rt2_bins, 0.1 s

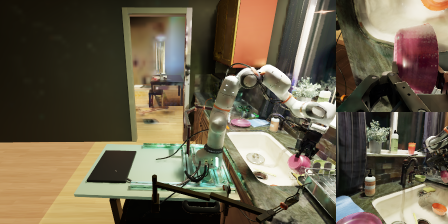R 452 -209 143, -44 -28 -85, 88 4 -47, 50. Camera -285 -1168 781, -4 93 -36, 100 5 0

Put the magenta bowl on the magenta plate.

0 120 132 133 130 126 130 225
